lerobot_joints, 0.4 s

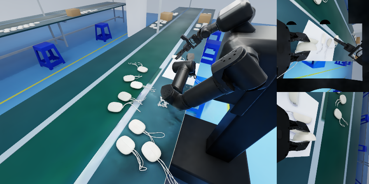R joints -50 -110 87 -109 -85 14 9, 361 -558 78, 54 9 -84, 16 -99 0, 45. L joints -41 7 -77 -114 66 60 35, 210 -281 88, 19 -70 -68, -96 -29 2, 44. Camera 154 727 696, 34 -66 -67, -89 -46 0
{"right_j1.pos": -50.2, "right_j2.pos": -109.9, "right_j3.pos": 86.6, "right_j4.pos": -108.7, "right_j5.pos": -85.0, "right_j6.pos": 14.0, "right_j7.pos": 8.7, "right_grip.pos": 42, "left_j1.pos": -40.6, "left_j2.pos": 7.1, "left_j3.pos": -76.6, "left_j4.pos": -114.0, "left_j5.pos": 66.5, "left_j6.pos": 59.8, "left_j7.pos": 35.0, "left_grip.pos": 41}

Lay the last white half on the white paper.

{"right_j1.pos": -48.5, "right_j2.pos": -108.0, "right_j3.pos": 93.7, "right_j4.pos": -99.5, "right_j5.pos": -83.0, "right_j6.pos": 5.5, "right_j7.pos": 14.3, "right_grip.pos": 0, "left_j1.pos": -46.3, "left_j2.pos": 2.5, "left_j3.pos": -86.0, "left_j4.pos": -105.3, "left_j5.pos": 58.3, "left_j6.pos": 54.3, "left_j7.pos": 20.4, "left_grip.pos": 0}
